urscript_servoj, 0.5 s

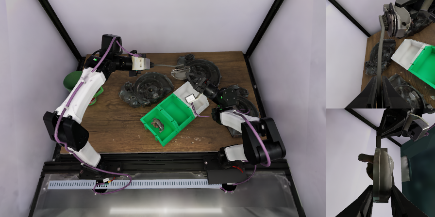R joints 9 78 26 77 -42 -106, 322 -137 319, 57 76 31, -59 12 80, 22. L joints -22 99 98 -38 47 67, 374 20 334, 23 -87 -44, -83 6 -55, 6. Camera -141 -13 916, 46 -1 -89, -6 -100 -2
servoj([0.1579, 1.3645, 0.4468, 1.3487, -0.7245, -1.8458]) # right
rq_move(189) # right
servoj([-0.3911, 1.7211, 1.7134, -0.6639, 0.8184, 1.1777]) # left
rq_move(237) # left

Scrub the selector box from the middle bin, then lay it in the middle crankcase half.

servoj([0.1580, 1.3645, 0.4468, 1.3480, -0.7330, -1.8457]) # right
rq_move(255) # right
servoj([-0.3730, 1.6818, 1.6753, -0.6950, 0.8197, 1.1827]) # left
rq_move(255) # left
